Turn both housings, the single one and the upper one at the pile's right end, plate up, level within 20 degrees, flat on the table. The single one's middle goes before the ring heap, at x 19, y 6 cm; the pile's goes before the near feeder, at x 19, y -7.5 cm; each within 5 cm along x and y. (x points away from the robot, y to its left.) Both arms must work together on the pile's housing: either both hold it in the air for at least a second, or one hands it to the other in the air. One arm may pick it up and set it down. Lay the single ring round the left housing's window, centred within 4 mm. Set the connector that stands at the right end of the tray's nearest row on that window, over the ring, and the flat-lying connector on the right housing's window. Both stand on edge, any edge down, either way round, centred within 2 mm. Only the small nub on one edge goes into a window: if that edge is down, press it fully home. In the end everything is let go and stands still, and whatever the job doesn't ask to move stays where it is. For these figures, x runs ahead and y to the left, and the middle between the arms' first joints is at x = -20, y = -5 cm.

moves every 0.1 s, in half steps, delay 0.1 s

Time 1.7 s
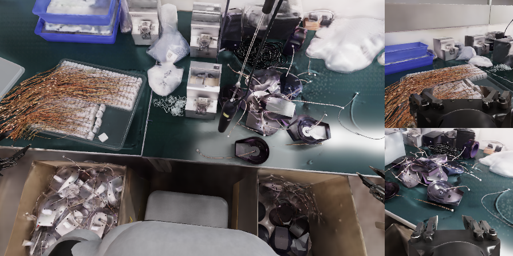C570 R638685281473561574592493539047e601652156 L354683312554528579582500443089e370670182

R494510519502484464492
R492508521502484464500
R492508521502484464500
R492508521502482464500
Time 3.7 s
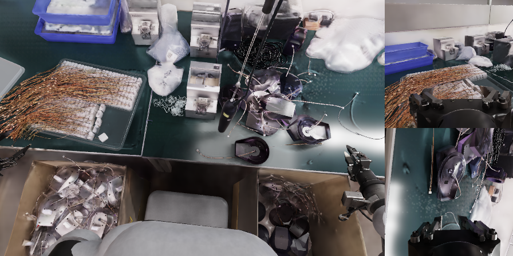C570 R635695302516559579481423562030e602644155 L354683312554528579582500443089e370670182

R504516514494468479500
R508514515494468479500
R508512515494470479500
R508512515494470481500
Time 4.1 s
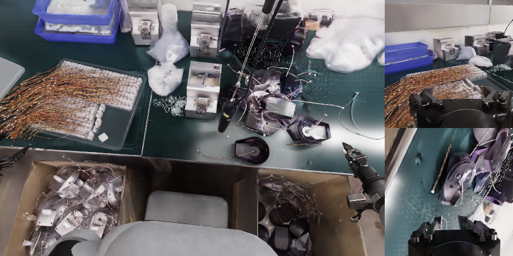C570 R635698305507561579455431557030e606641159 L354683312554528579582500443089e370670182

R508510515496468480500
R510512517496468478500
R508512515494468479500e528468537
R506512515494468479500e528462539
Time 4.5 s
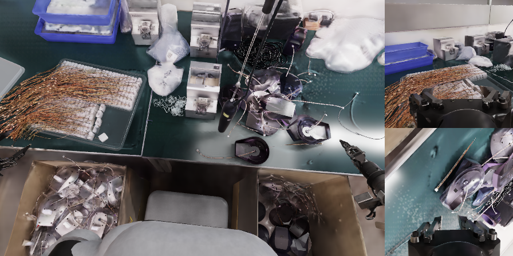C570 R636700309497563578432442545030e611639165 L354683312554528579582500443089e370670182

R510514515494468479500
R508514515494468479500
R508510517496470478500
R506510517496470478500e521474542
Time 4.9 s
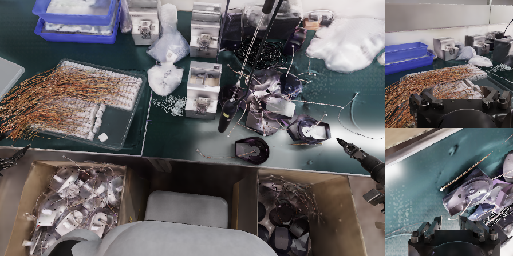C570 R636703312489567573415456528030e616634174 L354683312554528579582500443089e370670182

R506512515494468479500e521474546
R508512517494468479500
R508512517494470481500
R506512517496478486500
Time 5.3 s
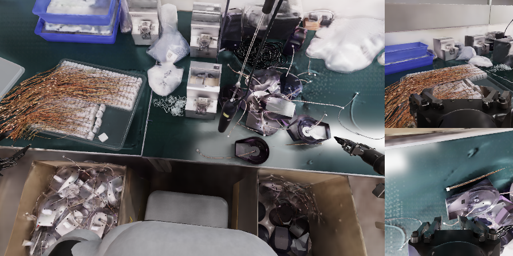C570 R637706315483573567404471507030e619631182 L354683312554528579582500443089e370670182

R504512518499486492500
R501512512499492494500
R499510510499494494500
R499508506
